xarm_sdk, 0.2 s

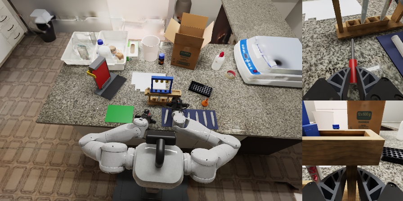R 520 -118 67, 97 2 -25, 2 -100 0, 14. L 369 77 31, 69 -15 -70, -22 -97 -1, 14. Camera -166 30 1079, 54 3 -84, 8 -100 1
right.set_servo_cartesian([519.7, -117.9, 67.4, -179.6, -75.4, 0.9])
right.set_gripper_position(133)
left.set_servo_cartesian([369.0, 77.3, 30.9, -179.5, -45.2, -13.3])
left.set_gripper_position(136)

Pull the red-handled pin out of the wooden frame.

right.set_gripper_position(0)
left.set_servo_cartesian([366.7, 76.7, 22.5, -179.9, -44.9, -12.9])
left.set_gripper_position(0)
